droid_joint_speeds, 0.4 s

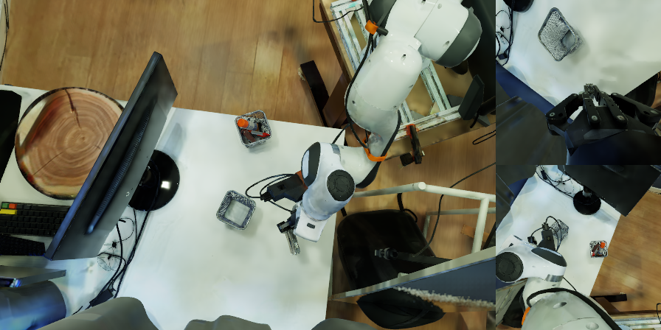R joints 41 21 -3 -129 -29 169 -30, 472 402 169, 33 14 -93, -93 -10 -34, 18. Camera 602 420 1529, -6 -17 -98, -94 33 0

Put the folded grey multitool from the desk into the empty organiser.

[0.02, -0.05, -0.05, 0.23, -0.27, -0.56, -0.39, 1.00]
